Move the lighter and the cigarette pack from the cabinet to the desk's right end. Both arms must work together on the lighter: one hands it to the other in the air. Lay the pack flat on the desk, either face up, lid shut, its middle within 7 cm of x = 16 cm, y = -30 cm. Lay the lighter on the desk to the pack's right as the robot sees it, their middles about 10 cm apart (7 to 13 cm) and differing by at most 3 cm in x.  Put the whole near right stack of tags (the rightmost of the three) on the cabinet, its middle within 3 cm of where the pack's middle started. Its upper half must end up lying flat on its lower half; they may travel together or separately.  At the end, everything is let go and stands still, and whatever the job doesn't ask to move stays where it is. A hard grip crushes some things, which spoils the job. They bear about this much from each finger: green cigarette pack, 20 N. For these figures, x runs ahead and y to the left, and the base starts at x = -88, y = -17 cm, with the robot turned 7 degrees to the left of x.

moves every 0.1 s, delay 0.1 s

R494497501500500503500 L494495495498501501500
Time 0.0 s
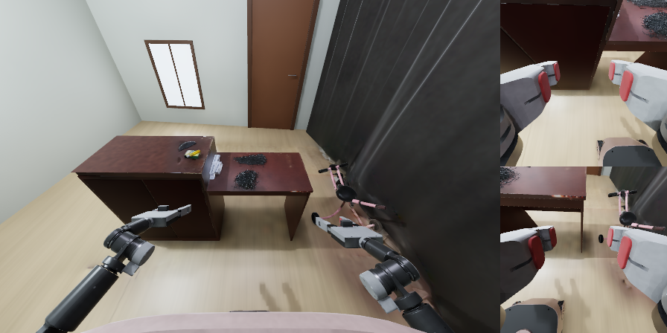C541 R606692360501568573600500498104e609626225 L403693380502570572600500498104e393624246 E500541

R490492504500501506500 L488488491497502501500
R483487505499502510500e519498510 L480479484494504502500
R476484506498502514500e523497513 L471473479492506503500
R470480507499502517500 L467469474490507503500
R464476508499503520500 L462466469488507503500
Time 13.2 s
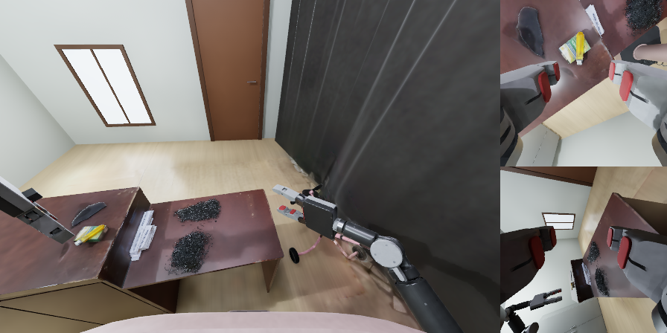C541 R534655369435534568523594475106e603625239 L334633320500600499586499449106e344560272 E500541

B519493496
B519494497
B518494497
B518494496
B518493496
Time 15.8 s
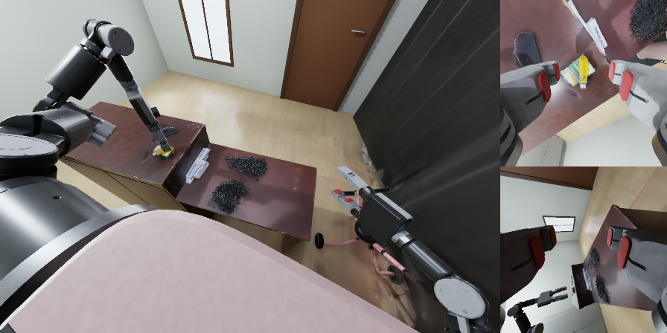C555 R594653337474534590508594467106e596623189 L396646386500600499550500413106e380566335 E528555

L500502500
hold
hold
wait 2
L500506500500501500460
L500511500500501500460
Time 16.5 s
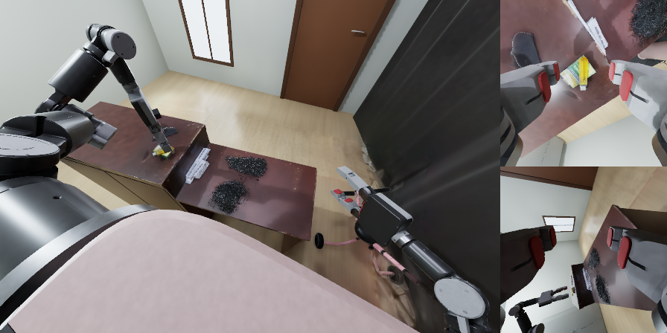C555 R594653337474534590508594467106e596623189 L396648387500600500549500413069e380568335 E528555

L499514499500500500478
L499515499500500500482
L499515499500500501513
L500515500
L500512500
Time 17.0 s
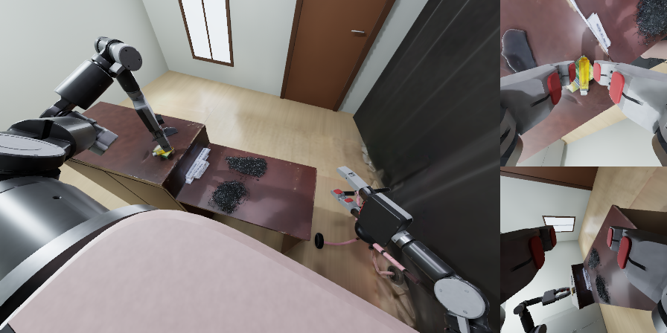C555 R594653337474534590508594467106e596623189 L396656387499600500549500413045e379572333 E528555

L500510499
L500508499
L500507500
L500505500499500500488
L500502500499501500488
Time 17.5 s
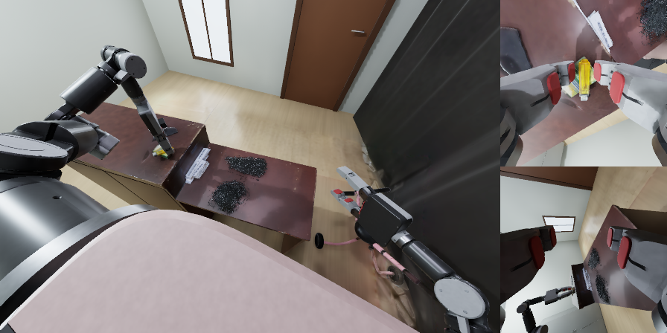C555 R594653337474534590508594467106e596623189 L396660386499600499549499413034e379574333 E528555

L500501500500501500494
L500502500500500500494
hold
hold
L500500500500500500493
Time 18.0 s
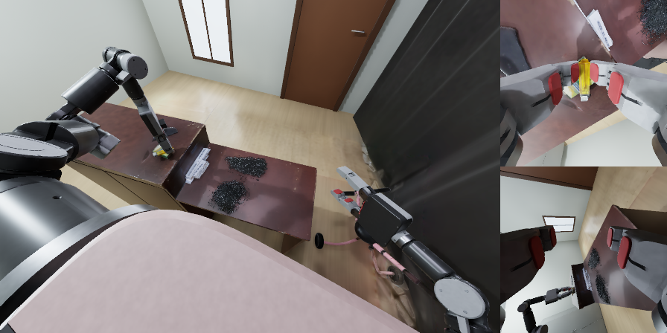C555 R594653337474534590508594467106e596623189 L396661386499600499549499413025e380574333 E528555

L500501500500500500493
L500500500500500500505
hold
hold
hold
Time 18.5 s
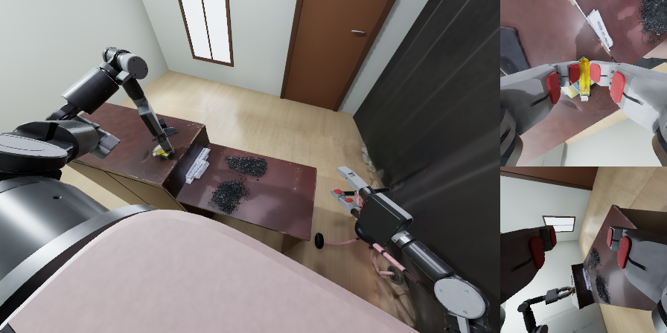C555 R594653337474534590508594467106e596623189 L396661387499600499549499413016e380574333 E528555

hold
hold
hold
hold
hold
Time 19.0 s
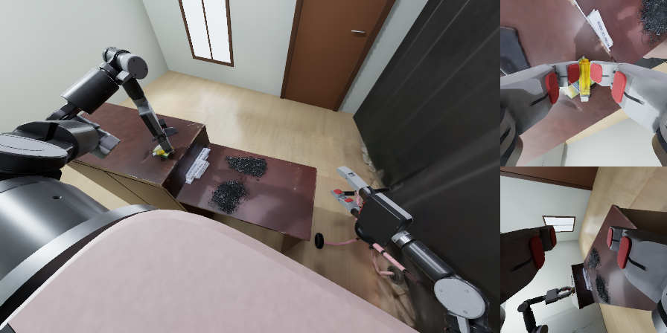C555 R594653337474534590508594467106e596623189 L396661387499600499549499413017e380574333 E528555

hold
L500493500
L500486500
L501481501
L501478501
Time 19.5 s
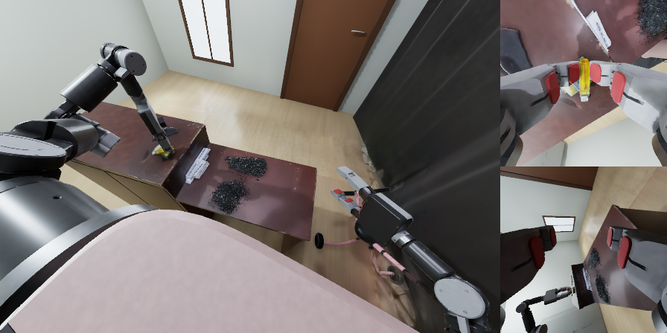C555 R594653337474534590508594467106e596623189 L396656386499600498548499412017e380572334 E528555

L500481501
L500486501
L500493501
L501498501
hold
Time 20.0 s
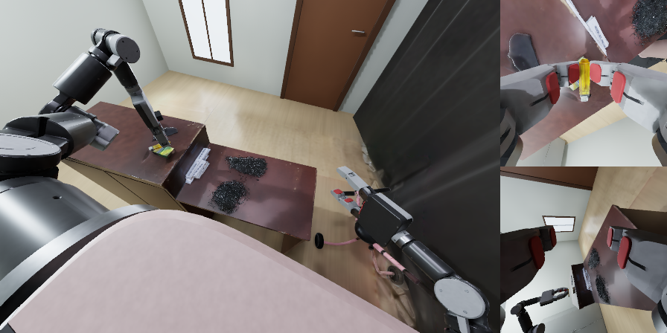C555 R594653337474534590508594467106e596623188 L396650387499600499548499412017e381569335 E528555

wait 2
R495498498501499500500 L508500496500496500500
R491497496 L516499493500492500500
R488496494501497500500 L526498488500488500500
R483495492501496501500 L534497485499484500500
R479494490502496501500 L544497481498480500500
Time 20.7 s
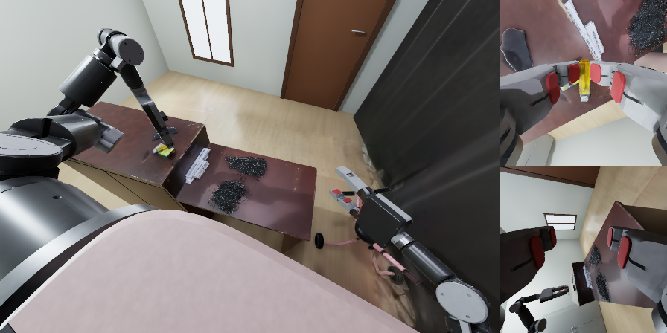C555 R590651335471532590509595469106e595623186 L406649381499600498565499424017e386573336 E528555

R475492488503496501500 L551496478499476500500
R472492486503495501500 L555496478499475500500
R469490485503494502500 L556496477499475500500
R467490483503494502500 L557496475498476500500
R467491483503494501500 L558495475498476499500
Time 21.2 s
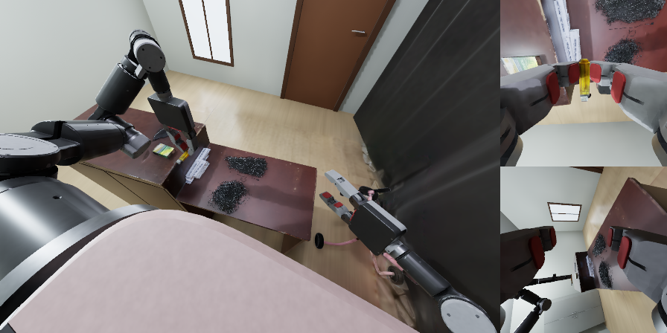C555 R574645327461526588510597476106e594623179 L434647369499600494594499465017e404580338 E528555

R467491484503494502500 L558495475499475499500
R467490484503494502500 L558496475499475500500
R467490484503494501500 L558496475498476500500
R467490484503494502500 L555495475498475499500
R467490484503494502500 L555495475498475499500
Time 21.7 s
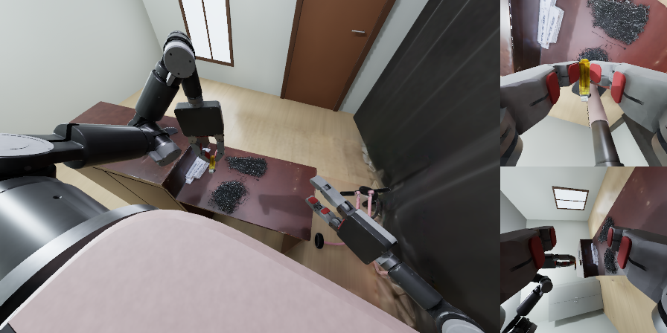C555 R556640318450519585509598483106e593623172 L464644357502600493599499516017e429583336 E528555

R467490484503494501500 L556496475498476500500
R467490484503494502500e507498490 L555497475499479500500
R467490484503494502500e510498491 L555497474499482500500
R465492488502494501500 L554498474499485500500e532489484
R465493493502494501500 L552500475499487500500e527488486
